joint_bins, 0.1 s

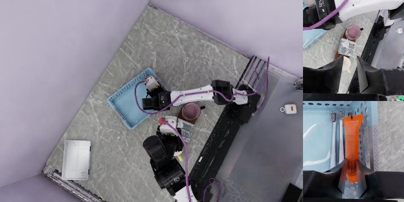R joints 35 132 106 -56 42 53, 426 -117 49, 48 -48 -73, -44 -86 27, 22. L joints -27 99 125 -82 40 17, 261 59 354, 10 -77 -62, -87 -38 33, 34. Camera 337 130 1233, 8 -15 -99, -86 -50 1

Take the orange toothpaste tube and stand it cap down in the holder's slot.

129 126 127 131 130 126 0 128 128 128 128 128 128 99
